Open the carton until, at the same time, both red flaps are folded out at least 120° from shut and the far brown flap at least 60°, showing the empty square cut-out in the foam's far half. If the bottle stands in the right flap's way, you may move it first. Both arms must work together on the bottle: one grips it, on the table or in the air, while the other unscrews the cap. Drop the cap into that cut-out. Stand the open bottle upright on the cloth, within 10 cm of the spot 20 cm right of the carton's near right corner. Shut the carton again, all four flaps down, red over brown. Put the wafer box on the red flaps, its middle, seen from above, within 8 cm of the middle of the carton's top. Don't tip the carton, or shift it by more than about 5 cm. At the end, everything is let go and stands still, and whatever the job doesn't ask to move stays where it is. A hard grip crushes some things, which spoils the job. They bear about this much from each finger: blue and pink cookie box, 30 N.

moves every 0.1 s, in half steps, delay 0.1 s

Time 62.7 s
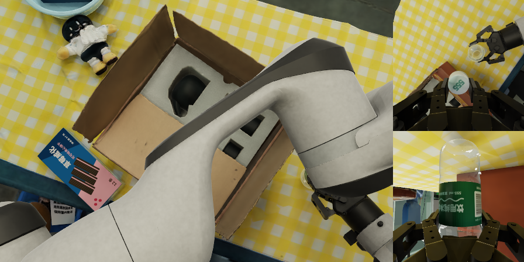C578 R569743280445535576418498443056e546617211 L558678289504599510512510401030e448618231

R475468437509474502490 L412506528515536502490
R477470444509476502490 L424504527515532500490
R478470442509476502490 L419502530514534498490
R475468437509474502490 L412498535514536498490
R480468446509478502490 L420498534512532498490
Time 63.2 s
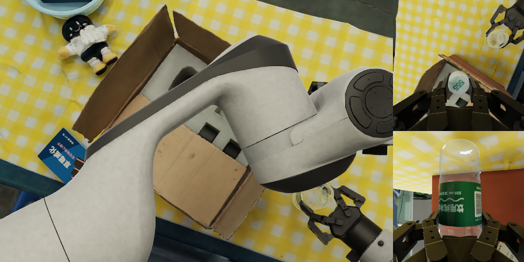C578 R563742266432534565430497428056e548616208 L544679293506599514490515402030e433611231

R480468441509476502490 L415498538513534500490
R477468436509474502490 L411496539515536500490
R481468445507478502490 L424496537515532500490
R480470441507478502490 L420498539514532498490
R477470438507474502490 L415500542514534498490
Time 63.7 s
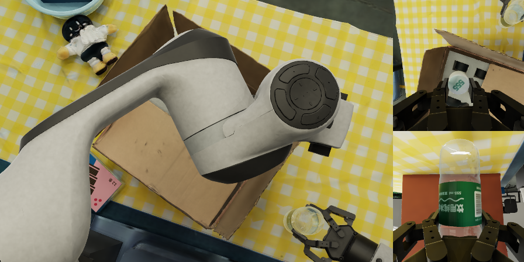C578 R556742252420533551445497416056e549616207 L530679298510598517467519407030e419608230

R480470446509478502490 L424500539514532498490
R480472446509478502490 L423514544514532498490
R478476442507476502490 L424528546514534498490
R487476462507482502490 L444526537512526498490
R497486482507492502490 L457544538508514500490
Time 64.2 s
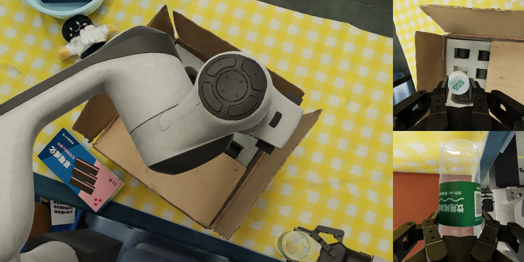C578 R550742238412533535462497407056e550616205 L517681303515597519448524418030e406607229

R504498499507500502490 L470560538508506500490
R507500502506502500490 L480558537508502500490
R509508503 L487570541507500502490
R512514507 L490578545507498502490
R515520508 L496584551507498502490
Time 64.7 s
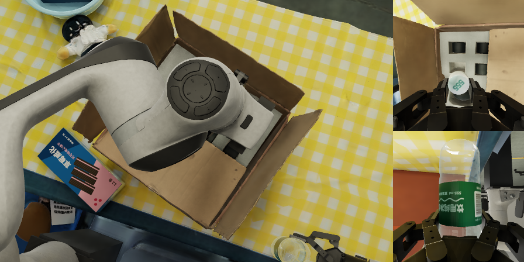C578 R548742235411532533465499406056e550616205 L511692305517597519444525421030e403607230

R516526510 L500594554507498502490
R516532512 L500600556507498502490
R517530514 L503586551505496503490
R520526519 L508578548505496503490
R523518522 L513568544
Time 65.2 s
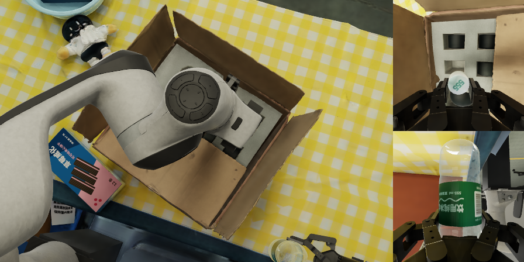C578 R547745234410531532466499406056e551617208 L510708310516597521443526422030e410607231

R526514524 L516558541
R526510524 L513546538
R526508524502506499490 L511540536
R520508519 L511532536
R514506512 L510528534
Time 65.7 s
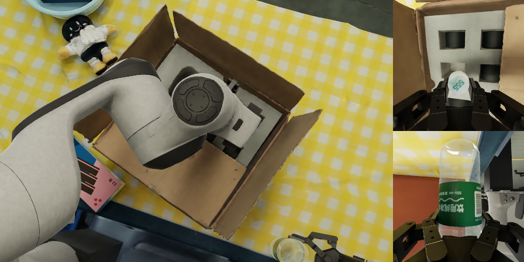C578 R549746235411532533464499407056e552618209 L511718311515597521443526422030e417608233

R504502505 L510526534
R501502502 L510526533
L510526533
L510526533
L510524533
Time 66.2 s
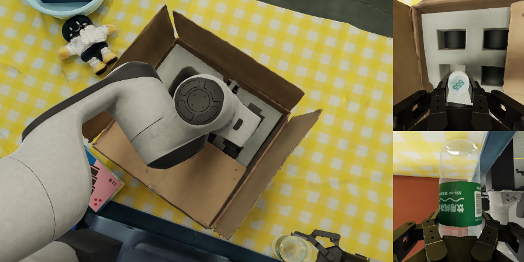C578 R550746236411531534464499407056e553620211 L511722312515597521443526422030e421608234

L509518531
L509512529
L509508529
L509504529
L509504529
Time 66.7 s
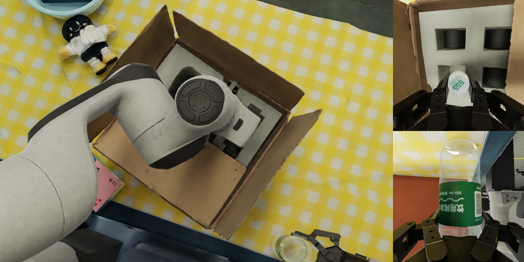C578 R550746236411531534464499407056e553620211 L511724313515597521443526422030e422609234

L509504529
L506504527
L507504523
L508502514
L509500508
